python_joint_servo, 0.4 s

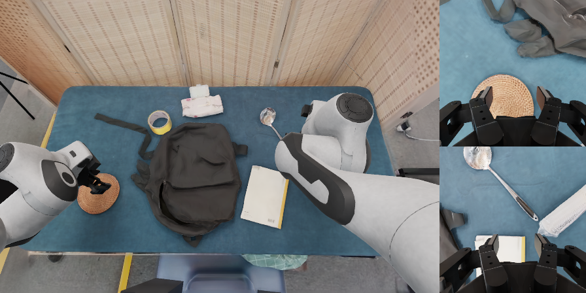R joints 12 4 -9 -135 4 148 -36, 545 -212 181, 16 3 -99, -13 -99 -5, 51. L joints 10 -3 17 -153 -22 154 40, 398 430 125, 16 -12 -98, -63 -77 -1, 60. Camera 216 2 888, 41 5 -91, 10 -99 -1
right.servo_j([0.214, 0.070, -0.150, -2.352, 0.063, 2.581, -0.635])
right.gripper.move(0.051)
left.servo_j([0.172, -0.054, 0.289, -2.670, -0.384, 2.685, 0.702])
left.gripper.move(0.060)

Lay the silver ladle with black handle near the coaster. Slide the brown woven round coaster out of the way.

right.servo_j([0.093, 0.430, -0.028, -2.007, 0.189, 2.606, -1.317])
right.gripper.move(0.036)
left.servo_j([0.193, 0.160, 0.288, -2.547, -0.614, 2.742, 0.803])
left.gripper.move(0.058)
